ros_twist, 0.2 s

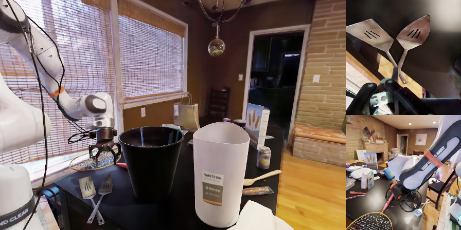R 333 137 116, -20 -39 -90, 90 -43 -1, 73. Camera 18 -608 517, 69 69 -21, 71 -71 0

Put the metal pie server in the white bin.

twist: {linear: {x: 0.004, y: 0.013, z: -0.044}, angular: {x: -0.11, y: 0.04, z: -0.55}}
gripper: {position: 0.073}
